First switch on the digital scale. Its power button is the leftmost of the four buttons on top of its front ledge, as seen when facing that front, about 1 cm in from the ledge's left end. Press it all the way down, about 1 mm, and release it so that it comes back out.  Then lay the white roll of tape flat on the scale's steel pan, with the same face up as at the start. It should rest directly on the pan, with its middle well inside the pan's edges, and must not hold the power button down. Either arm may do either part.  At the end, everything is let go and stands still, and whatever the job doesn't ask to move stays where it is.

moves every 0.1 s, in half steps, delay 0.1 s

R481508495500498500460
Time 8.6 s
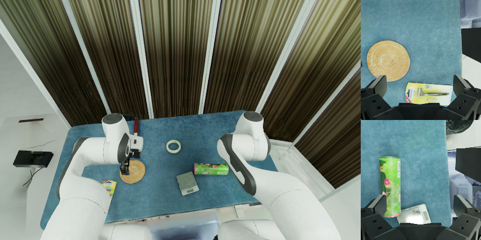C549 R568714361499600497500497400085e570628244 L441715355499600496502497400085e446628240

R460514492500496500460
R434526486500492500460
R415538480500492500460
R422540477500494500460
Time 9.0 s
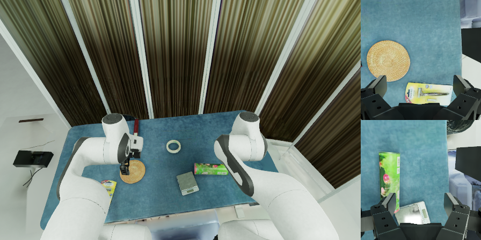C549 R563715361499600497504497400057e570628244 L441715355499600496502497400085e446628240

R421544476503494501460
R421548476503496501460
R419548476503496501468
R417552475501496502478
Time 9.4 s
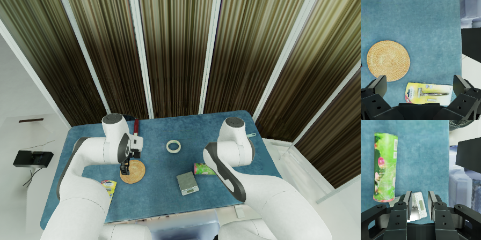C549 R551720358500600498508498400017e571628244 L441715355499600496502497400085e446628240

R415554476501496502488
R418556477500496500500
R418562477500496500500
R418566477498494501500
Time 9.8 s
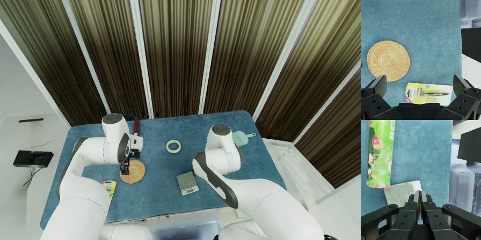C549 R539726355500600499512499401002e572627246 L441715355499600496502497400085e446628240

R420566478
R423570479498496501499
R425574480498496501499
R427574480498494501499
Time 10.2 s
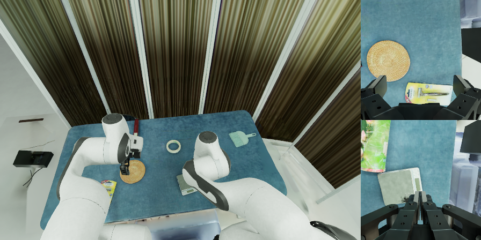C549 R527734353500600500516500401002e571625251 L441715355499600496502497400085e446628240

R432580480
R432584480498496501499
R436586480496496501499
R443592482496494501499
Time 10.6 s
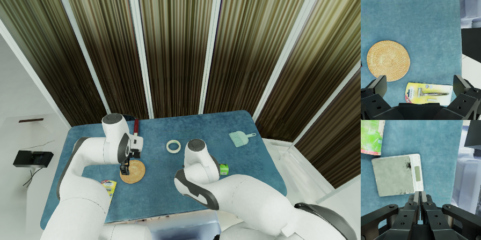C549 R517743350500600501520501402002e568622260 L441715355499600496502497400085e446628240

R448598482496496501499
R453598484496496501499
R466574486
R476570488497496499499
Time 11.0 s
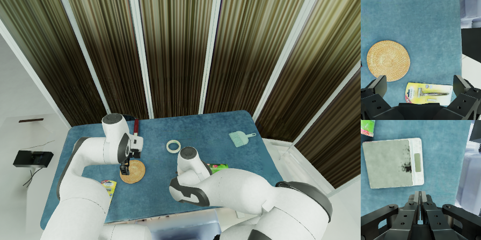C549 R510755349499600501524501403002e563621271 L441715355499600496502497400085e446628240

R483562494
R486558497499496498499
R488554496
R493542499
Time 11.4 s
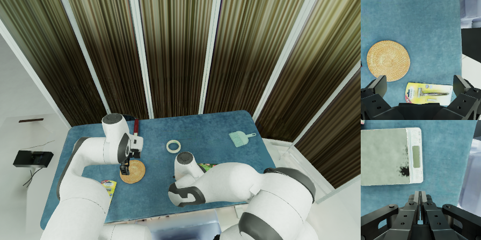C549 R507763347499600500526501403002e559621280 L441715355499600496502497400085e446628240

R496536501497498499499
R497532503
R497530503500496500499
R495530504
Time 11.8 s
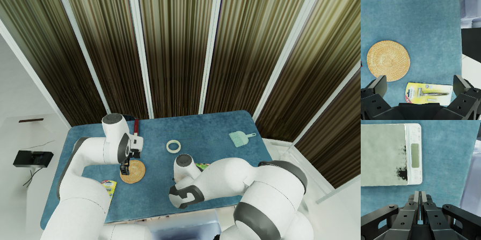C549 R507767347500600500528500404002e558621286 L441714355499600496502497400085e446628240

R496528501
R498528501499498498499
R498528501
R499522503
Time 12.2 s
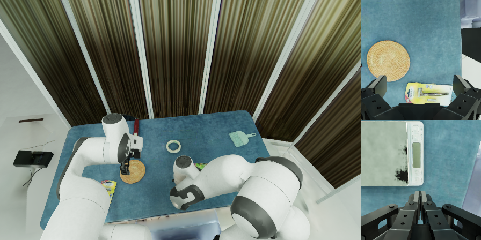C549 R506770347500600501530501405002e557622289 L441714355499600496502497400085e446628240

R496518501
R497512503
R497510503
R497508503
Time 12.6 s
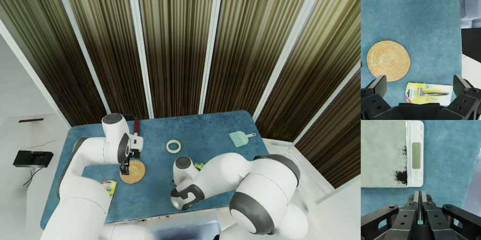C549 R506771347500600500531500405002e556622291 L441714355499600496502497400085e446628240

R499508503
R498508501
R498508501
R498504501
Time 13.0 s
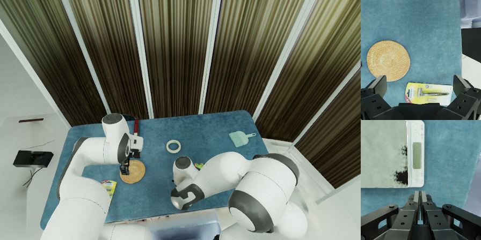C549 R506772347500600500530500405002e556622292 L441714355499600496502497400085e446628240

hold
hold
hold
hold
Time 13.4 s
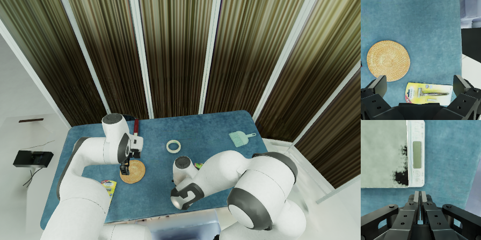C549 R506772347500600500530500405002e556622294 L441714355499600496502497400085e446628240

hold
R505512502
R510524503
R512536504
R512542502
R511536500
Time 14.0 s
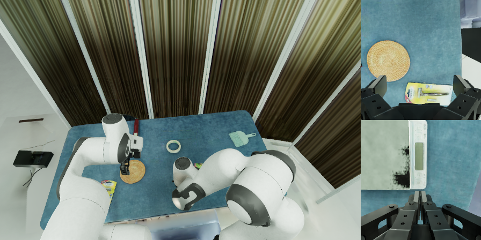C549 R506774348501600501530501405002e555623296 L441714355499600496502497400085e446628240

R508530499
R504522500
R503516501
R501512504
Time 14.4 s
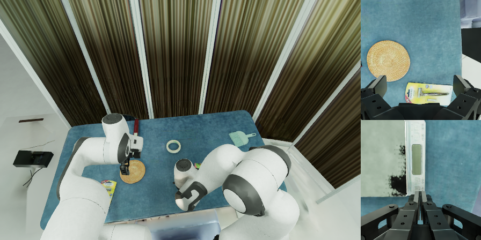C549 R507778348501600500530500405002e555624302 L441714355499600496502497400085e446628240

R501508504
R501506504
R501504502
R501504502
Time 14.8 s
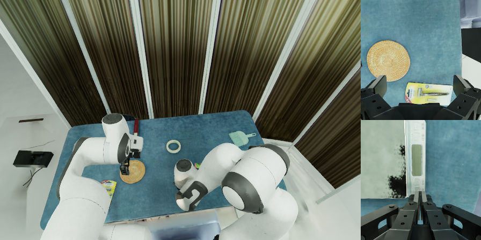C549 R507779348500600500530500405002e554625303 L441714355499600496502497400085e446628240

hold
hold
hold
hold
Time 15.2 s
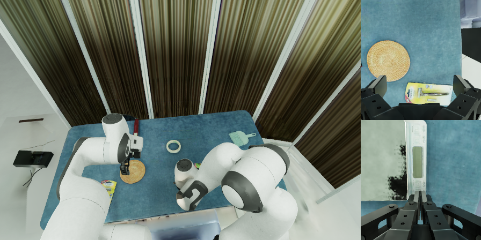C549 R508780348500600500530500404002e554625304 L441714355499600496502497400085e446628240

hold
R497500499
R500502500
R501504502
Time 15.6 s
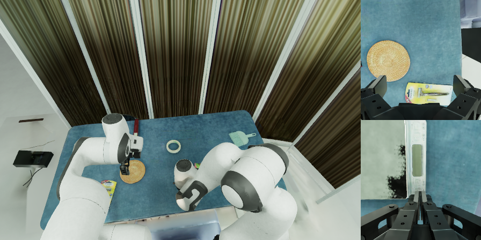C549 R507780348500600500530500405002e554625304 L441714355499600496502497400085e446628240

R501508502
R500508500
R500510500
R499510498
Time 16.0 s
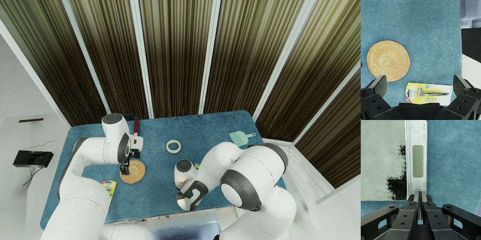C549 R508781348500600500530500405002e554625305 L441714355499600496502497400085e446628240

R499512498
R499514498
R499514498
R499514498
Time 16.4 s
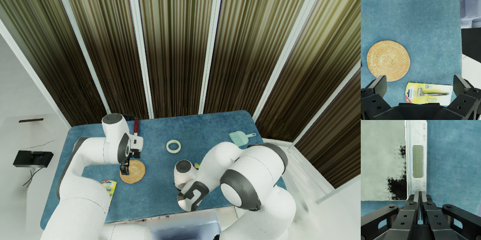C549 R508781348501600501530501405002e554626305 L441714355499600496502497400085e446628240

R499514498
R499514498
R499514498
R499514498
R499514498
R499514498
R499490498
R499464498
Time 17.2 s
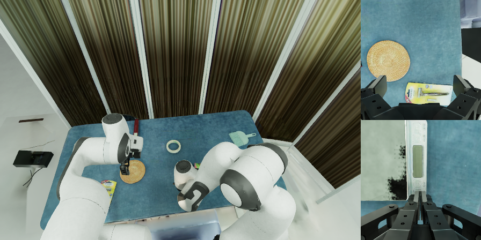C549 R508781348501600501530501405002e554625304 L441714355499600496502497400085e446628240

R497442514
R502422532
R504422559501496497540
R504430576501496497540
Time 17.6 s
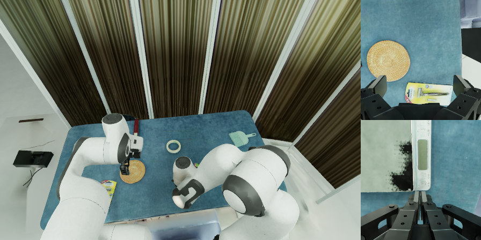C549 R505776351499600500529500404003e555624301 L441714355499600496502497400085e446628240

R504444580499498498540
R501460584497498497536
R501472588495498498527
R496480592495496498517
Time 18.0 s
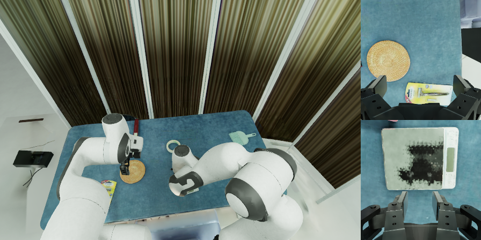C549 R504767363499600502528502404038e556623299 L441714355499600496502497400085e446628240

R498492570495496498508
R495500573495496498500
R494502576493494499500
R490500588493494499500
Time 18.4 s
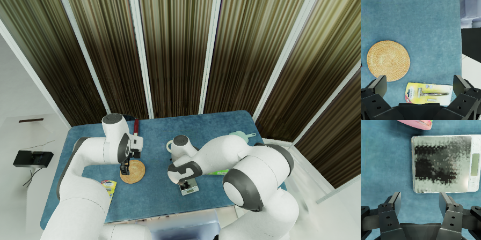C549 R503765375499600503528503404050e556625305 L441714355499600496502497400085e446628240

R492500572493496499500
R492502577495496498500
R491506579495494498500
R488506589495494498500
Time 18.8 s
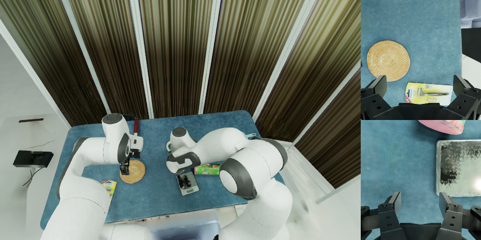C549 R501765387499600502528502404050e556628313 L441714355499600496502497400085e446628240

R489504574495496498500
R487508576496496500500
R486512579496494500500
R484512588496494500500
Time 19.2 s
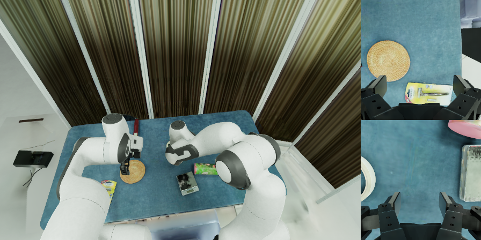C549 R500766398500600502528502404050e555633321 L441714355499600496502497400085e446628240

R486510572495494498500
R485518575495494498500
R483524576495494498500
R481524572496494500500
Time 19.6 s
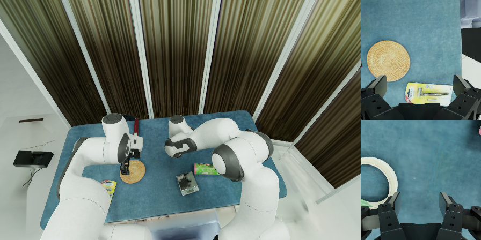C549 R499769409500600502528502404050e554639329 L441714355499600496502497400085e446628240

R482532563496494500500
R485536549496494500500
R486534536496494500500
R489530522496494500500
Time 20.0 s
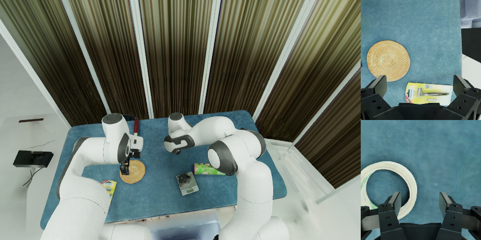C549 R497774418500600502528502404050e552645336 L441714355499600496502497400085e446628240

R490524513496494500500
R492518507497494499500
R492510507
R492506507
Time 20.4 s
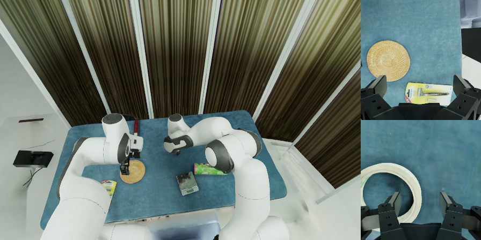C549 R497780419500600500529500404050e551650340 L441714355499600496502497400085e446628240

R492504507
R494506507
R494504507
R492504507
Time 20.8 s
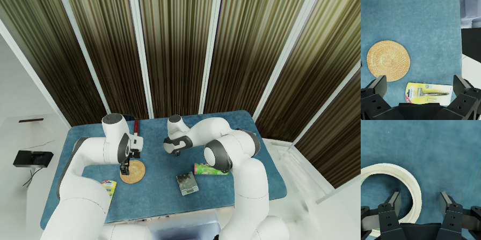C549 R497783419501600499529499404050e550651341 L441714355499600496502497400085e446628240

R492498507
R492494507
R492490507
R492490507
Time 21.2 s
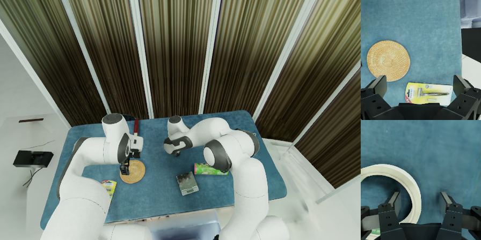C549 R497784419501600499529499404050e550652341 L441714355499600497502497400085e446628240

R492490507
R493490505
R495494504
R498496501
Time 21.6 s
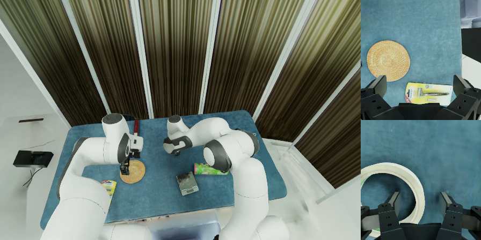C549 R496783420501600500530500405050e550652341 L441714355499600497502497400085e446628240

hold
hold
hold
hold
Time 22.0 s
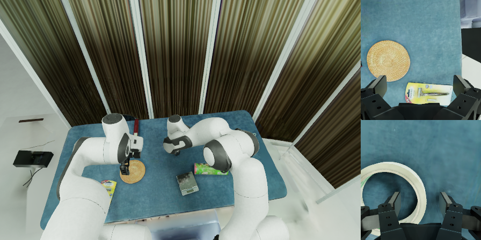C549 R496783421501600500531500405050e550652341 L441714355499600497502497400085e446628240

hold
hold
hold
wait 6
R501498497500500500460
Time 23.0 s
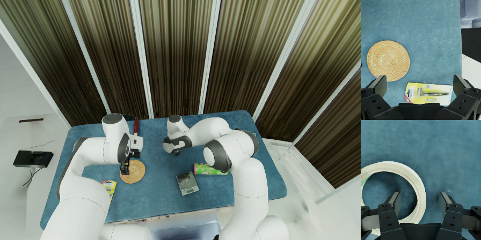C549 R496783421500600500531500405050e550652341 L441714355499600497502497400085e446628240

R501498497500500500460
R501498497500500500460
R501500497500500500464
R502500499500500500473
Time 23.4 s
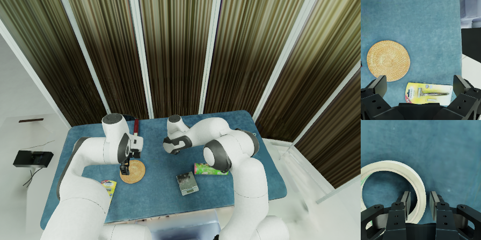C549 R496783421500600500531500405022e550652341 L441714355499600497502497400085e446628240

R504500499500500500484
R504500499500500500488
R501500497500500500488
R501500497500500500488
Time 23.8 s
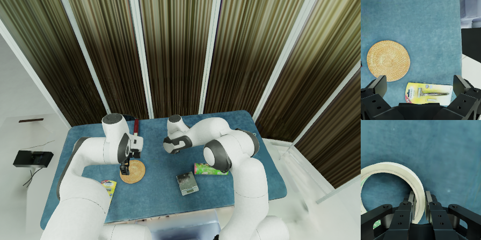C549 R496783420500600500531500405012e550652341 L441714355499600497502497400085e446628240

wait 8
R501486497
R501472497
R503450486
R507430475
R515426451
R521430429
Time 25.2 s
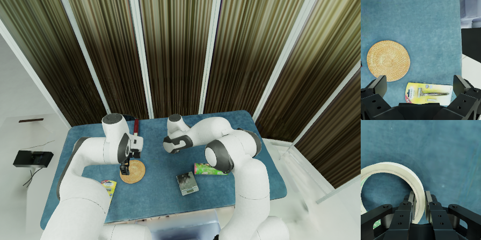C549 R496778418499600500531500405012e551648338 L441714355499600497502497400085e446628240

R524442421
R528456413
R529464411
R529468411
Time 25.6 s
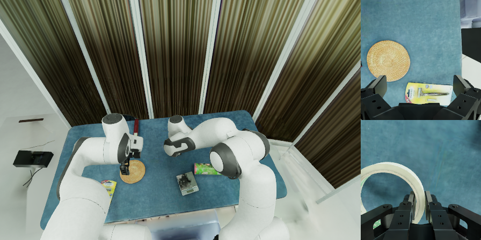C549 R498771407501600498532498405012e553640330 L441714355499600497502497400085e446628240

R530472408
R530474408
R528476409
R529478411505504502490
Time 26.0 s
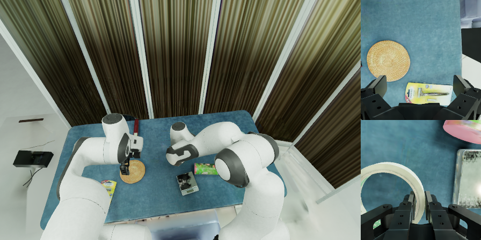C549 R502770392501600497532497405012e555633321 L441714355499600497502497400085e446628240

R530480413505504502490
R529482415505502502490
R531486416507502501490
R532490418507502501490
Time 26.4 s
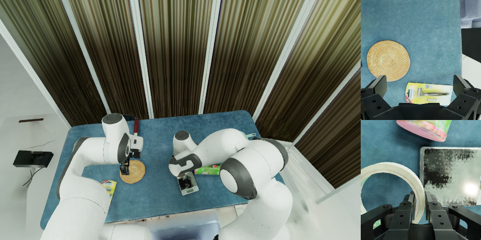C549 R507769377501600497531497405012e556627311 L441714355499600497502497400085e446628240

R531492421507500501490
R531498427508500503490
R527500439508500503490
R524500452506500504490
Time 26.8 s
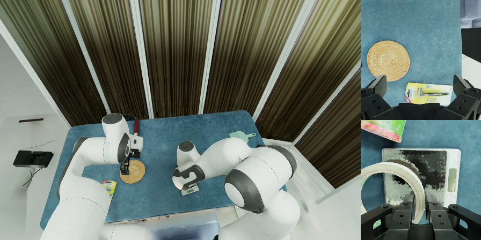C549 R512771363501600497531497405012e557624302 L441714355499600497502497400085e446628240

R520504470506500504490
R514506486506500504490
R508508499506500504490
R504506505505500502490
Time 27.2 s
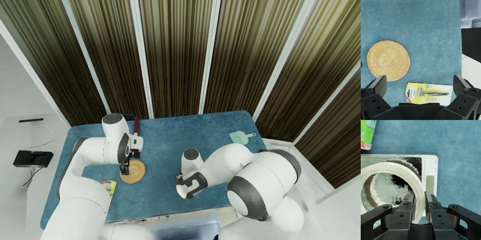C549 R517774356501600497531497405012e558623298 L441714355499600497502497400085e446628240

R499506513505500502490
R495508519505500502490
R492510523505500502490
R488512524505502502490
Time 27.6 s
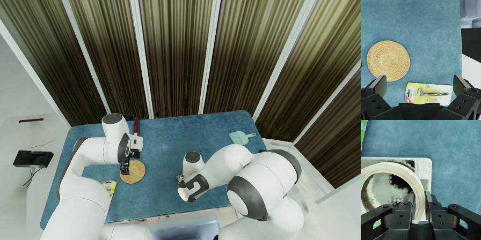C549 R518775354501600498532498405012e558623298 L441714355499600497502497400085e446628240

R487514522503504503490
R485514521503504503490
R485514521
R485510521
